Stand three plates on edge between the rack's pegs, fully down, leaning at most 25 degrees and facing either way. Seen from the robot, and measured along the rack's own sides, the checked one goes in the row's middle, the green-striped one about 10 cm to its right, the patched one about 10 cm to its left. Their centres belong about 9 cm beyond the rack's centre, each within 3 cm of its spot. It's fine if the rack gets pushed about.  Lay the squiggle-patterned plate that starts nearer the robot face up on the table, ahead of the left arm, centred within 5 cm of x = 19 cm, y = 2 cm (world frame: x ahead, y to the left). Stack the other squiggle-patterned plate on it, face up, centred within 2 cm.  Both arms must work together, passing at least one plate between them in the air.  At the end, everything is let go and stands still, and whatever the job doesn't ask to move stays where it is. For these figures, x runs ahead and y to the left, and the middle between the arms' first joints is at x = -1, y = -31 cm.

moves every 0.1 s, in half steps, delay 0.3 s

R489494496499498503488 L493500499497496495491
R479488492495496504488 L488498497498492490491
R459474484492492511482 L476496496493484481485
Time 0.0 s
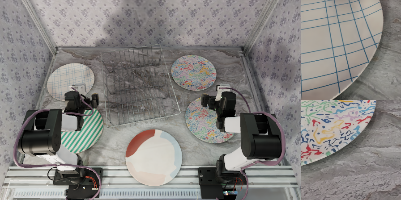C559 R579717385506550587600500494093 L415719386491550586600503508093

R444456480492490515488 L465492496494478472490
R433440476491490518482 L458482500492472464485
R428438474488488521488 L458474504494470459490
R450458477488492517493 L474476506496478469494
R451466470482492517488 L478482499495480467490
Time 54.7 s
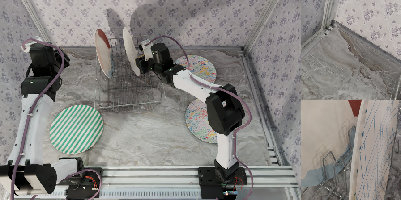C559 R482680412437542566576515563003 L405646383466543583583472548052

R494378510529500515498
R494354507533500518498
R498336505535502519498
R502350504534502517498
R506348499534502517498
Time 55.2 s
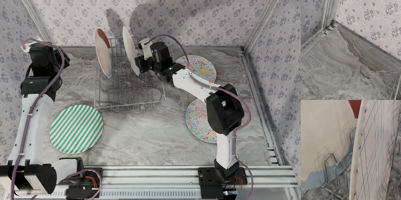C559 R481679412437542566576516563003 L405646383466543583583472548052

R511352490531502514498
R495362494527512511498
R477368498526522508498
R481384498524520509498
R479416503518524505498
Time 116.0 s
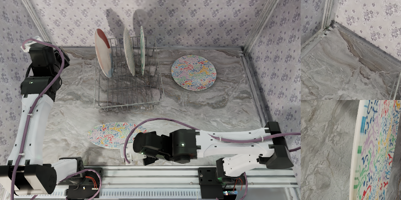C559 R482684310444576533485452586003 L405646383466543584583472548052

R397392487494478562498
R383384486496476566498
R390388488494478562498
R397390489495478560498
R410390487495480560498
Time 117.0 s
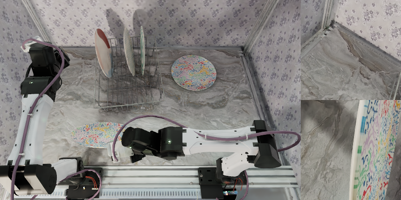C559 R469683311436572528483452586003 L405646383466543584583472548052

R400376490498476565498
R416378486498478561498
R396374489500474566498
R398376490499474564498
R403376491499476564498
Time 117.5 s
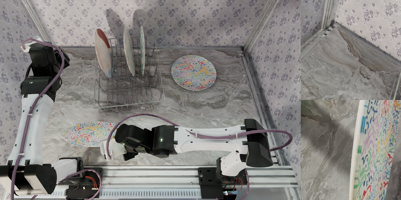C559 R463683312432569525482451585003 L405646383466543584583472548052

R421374486499478563498
R427372486498478561498
R429372485499480560498
R425372487499478560498
R398374495503474567498
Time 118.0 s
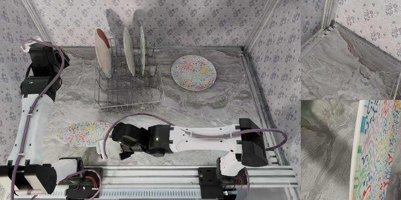C559 R458683313430567524481451585003 L405646383466543584583472548052

R405386496503476563498
R388402502505472562498
R380410503507468563498
R389408499508470560498
R388408506513468565498
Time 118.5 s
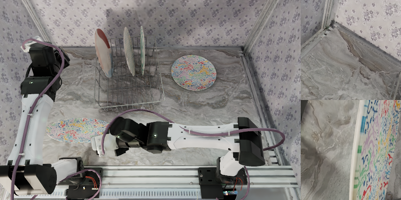C559 R453678314423560521483448584003 L405646383466543584583472548052

R387402513514464568498
R378400522517462574498
R389414532525460572498
R405424534534460568498
R420422527536460563498
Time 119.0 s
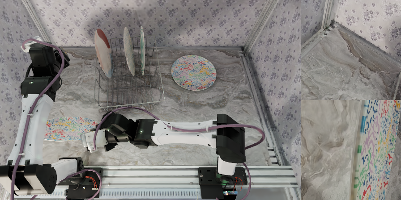C559 R441682318417554515479445581003 L405646383466543584583472548052

R434426524546462556498
R444430522554464550498
R455434517562466542498
R460442514563468535498
R465448510565468529498
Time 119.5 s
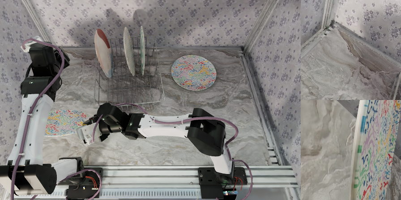C559 R429691330412546511475436572003 L405646383466543584583472548052

R466448507563470526498
R466438503549476530498
R469440504546478527498
R471442505543480526498
R471448505540482523498
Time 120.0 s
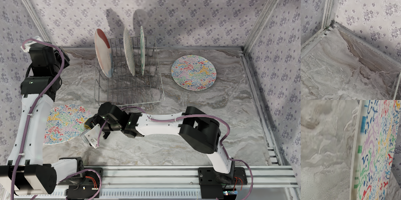C559 R429698335413547512463420547003 L405646383466543584583472548052

R470450503532484525498
R472452502526484523498
R473454499525484521498
R475456499525484521498
R473456499525484521498
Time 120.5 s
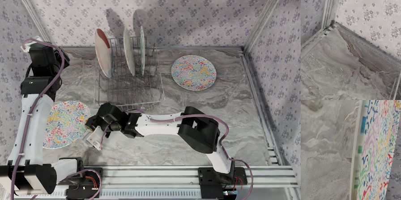C559 R429700337414549516456414526003 L405646383466543584583472548052

R473458499525484521498
R471456496519486522498
R469454495514486524498
R468450493509488529498
R465446492507488530498
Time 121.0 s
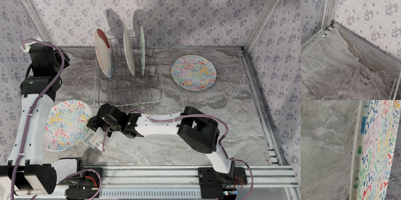C559 R430702337417552518450415514003 L405646383466543584583472548052

R465444492506488531498
R464444490506488531498
R465442492506490531498
R465440492506490531498
R467440496506490531498
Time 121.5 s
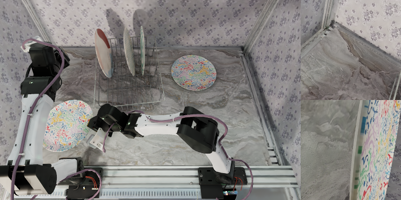C559 R431703338418553519448415511003 L405646383466543584583472548052

R470440497507494530498
R474446501507496525498
R480456505506498522498
R485466505506500517498
R489474505504500514498
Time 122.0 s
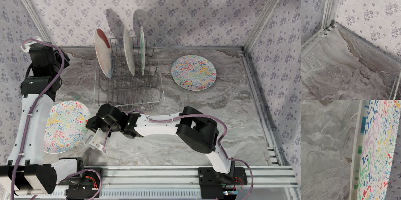C559 R429701336414549516452413509003 L405646383466543584583472548052

R494482505503502507498
R497492504
hold
hold
hold
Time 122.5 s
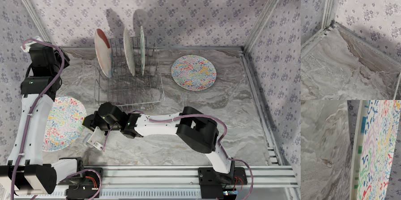C559 R426696337410541516459409507003 L405646383466543584583472548052

R506526508501502502498
R509550515504500503498
R524578513502500499498
R543602506501500493498
R542592500498500492498
R546582494499500494498
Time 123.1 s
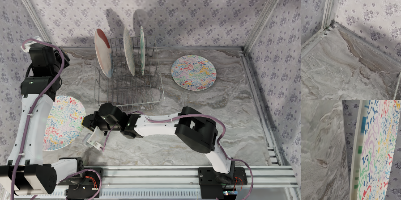C559 R426696337409539516462408506003 L405646383466543584583472548052

R549568490500498496498
R547556491
R549564492499498494498
R550570494498498490498
R539558495498498492498
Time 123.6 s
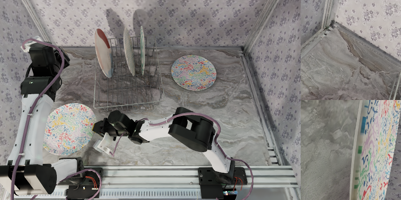C559 R434713337411543517458410507003 L405646383466543584583472548052

R540576492495498480498
R541588489491498471498
R539580488492498473498
R546592485488500461498
R554612483484500448498
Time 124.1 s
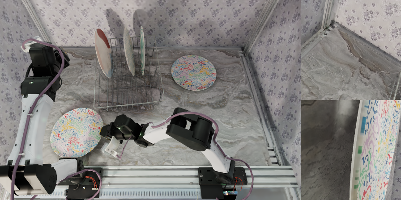C559 R439722336413546517454411507003 L405646383466543584583472548052

R556612483483500441514
R560616481480500434510
R560608478482500433521
R557588480484500437512
R561574480487500444511
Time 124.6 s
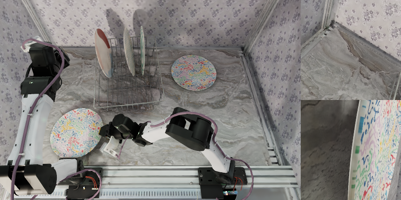C559 R438723337415551516450414508009 L405646383466543584583472548052

R574570478486502447500
R590570475489502452500
R600560473489502459500
R614534471491502467500
R624508468493502475500
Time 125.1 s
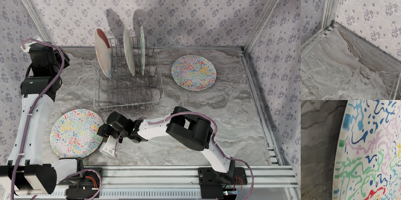C559 R439727337424563513438423511029 L405646383466543584583472548052

R635474485492516477500
R638444506492532477500
R651442524489544476500
R670464533484552470500
R650520518480542463500
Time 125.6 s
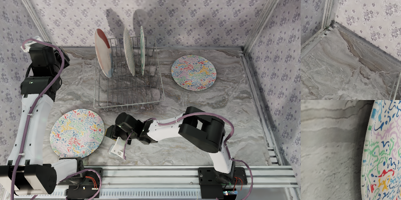C559 R451721334425564514437423512029 L405646383466543584583472548052

R643552512477538460500
R637564504477534460500
R649558507477536460500
R630546503479530466500
R625538503481530469500
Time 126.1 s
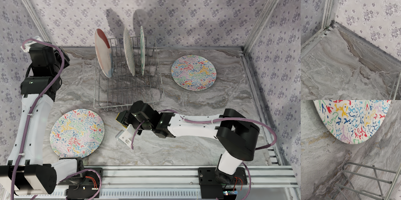C559 R464701342425559530446419523029 L405646383466543584583472548052

R631544502480532467500
R646548504477536465500
R627550498479530466500
R626552496478530468500
R631558496478530466500
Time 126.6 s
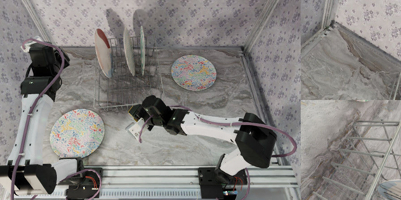C559 R479696348432561540449421535029 L405646383466543584583472548052

R645556503476536467500
R625556494477530469500
R625558492477530469500
R627568493474532468500
R641568500474536468500
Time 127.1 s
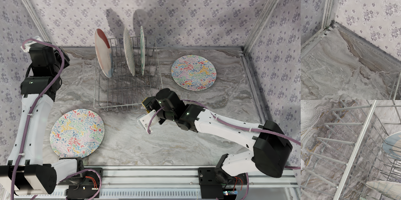C559 R493689355440561551456421543029 L405646383466543584583472548052

R622568491475530470500
R617572491473530471500
R617578496471532472500
R629582506471538472500
R612578494473530475500
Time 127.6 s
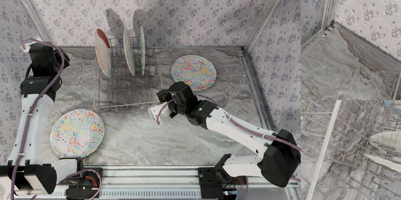C559 R506686362448562560463421550029 L405646383466543584583472548052

R607580492471530476500
R606584494472530478500
R615586505470534479500
R596586492470528479500
R589592496469528481500
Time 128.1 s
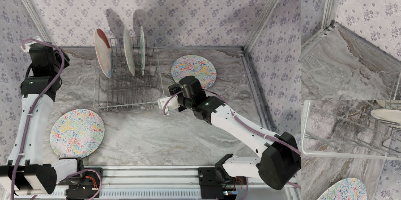C559 R520687371461563567472423557029 L405646383466543584583472548052

R585598502469528481500
R597602514470534483500
R580592502473528484500
R576590502474528488500
R575592504475530490500
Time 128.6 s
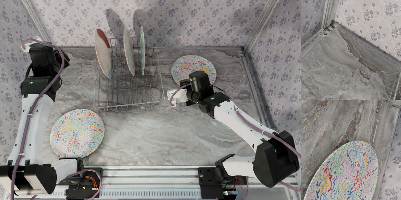C559 R534691380474566571480425563029 L405646383466543584583472548052

R585600511473536490500
R573596501473532489500
R560590492473528490500
R551584487476524491500
R549584486476524491500
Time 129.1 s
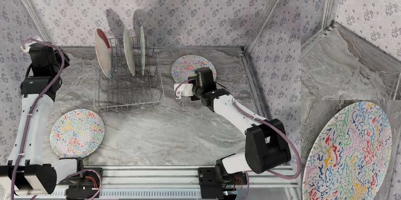C559 R545698390486567573490426567029 L405645383466543584583472548052

R549582481476524491500
R544578475474522492500
R542572471474520492500
R539570471474518492500
R539568471476516491500
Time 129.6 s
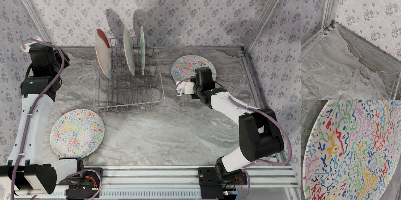C559 R550704395494568573498427568029 L405645383466543584583472548052

R537568470476516491500
R538566469476516491500
R535564466474514492500
R533560462473512490500
R530556460473512490500
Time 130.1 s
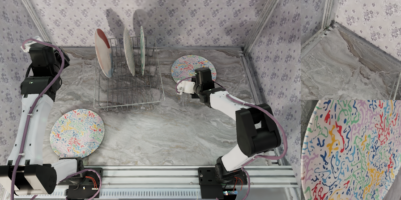C559 R552707397497568573502427568029 L405645383466543584583472548052

R530554460476510491500
R527554459474510492500
R527554459474508492500
R525554459474508492500
R522550458476506491500
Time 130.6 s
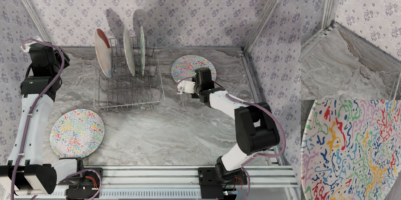C559 R553708398499568573503427568029 L405645383466543584583472548052

R516546459477504493500
R512538464480502494500
R507530472484500494500
R504520480489498496500
R501512488495498498500
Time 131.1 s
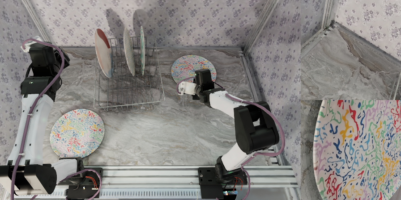C559 R555712396503572569505431572029 L405645383466543584583472548052

R500506496
R498498501
R497496504
R497496504
R497496504
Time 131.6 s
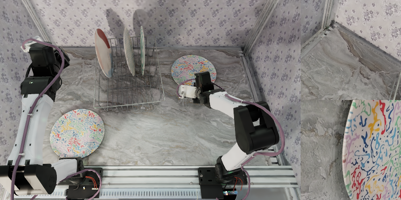C559 R556715392505576565504435576029 L405645383466543584583472548052

R497496504
R497496504
R497496504
R497496504
R497496504
R497520512
R499544522504498503500
R499558527
R501558526
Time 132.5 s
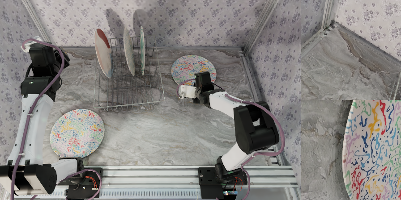C559 R556715392505576565503435576029 L405645383466543584583472548052

R496536529507498506500
R493522532510498506500
R493510532509498505500
R493504532509498505500
R493502532505498502500
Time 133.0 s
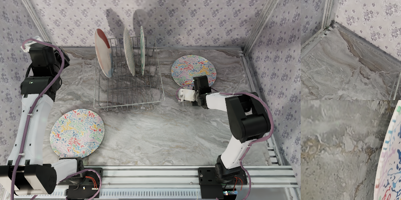C559 R558727395506578563503437578029 L405645383466543584583472548052

R496500533
R496502533
R497502532
R497502530
R497502530
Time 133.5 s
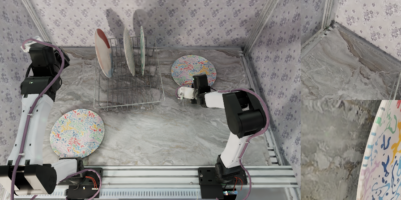C559 R557728400505575566503434575029 L405645383466543584583472548052

R498502528
R498502528
R498508514496498502471
R496512506497498504471
R496510500499498503489
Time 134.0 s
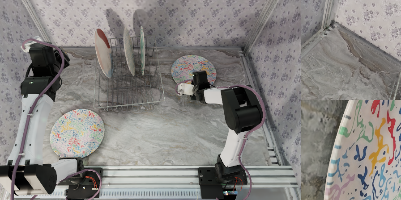C559 R557728405505574567503433574029 L405645383466543584583472548052

R496512495499498503491
R496484495514498502491
R496454495529498502491
R494414496541500503491
R492370506553500504491
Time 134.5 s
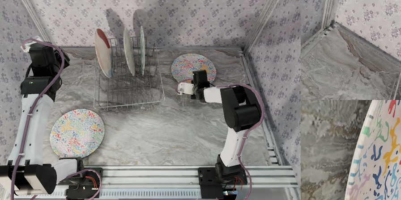C559 R557728406505574567503433574009 L405645383466543584583472548052

R492338515560502505492
R493328512561504502495
R482326495554504506500
R482348504549504506500
R475316503553504510500
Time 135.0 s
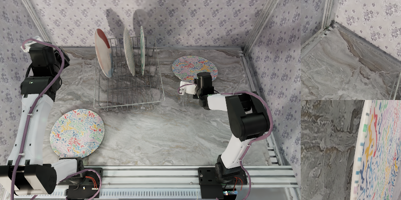C559 R558716405503559580504419559004 L405645383466543584583472548052

R484346508546506509497
R476332496548504513497
R466316485552504516497
R471340489544504514497
R462322480550500516497
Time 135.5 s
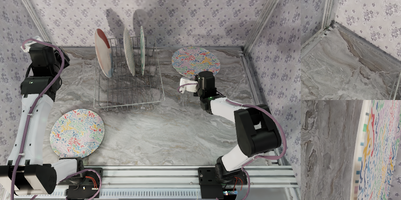C559 R556701401503548588503412548003 L405645383466543584583472548052

R476356491541504516497
R466336480546502518497
R475352490542502518497
R457326474548496517497
R468340484546498518497
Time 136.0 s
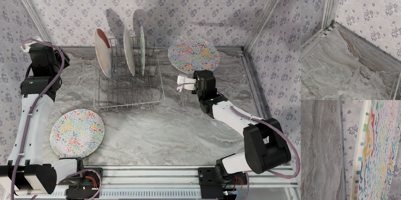C559 R550687397499539592503408539003 L405645383466543584583472548052

R476354491543500517497
R466334480545498516497
R473346484543500515497
R476348487543500517497
R473344480546496514497
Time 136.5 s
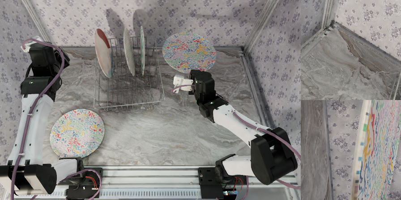C559 R544679392495533594502406533003 L405645383466543584583472548052

R462344467546494509497
R463350469544494510497
R458346462544490510497
R478358473541496512497
R467362463541492507497
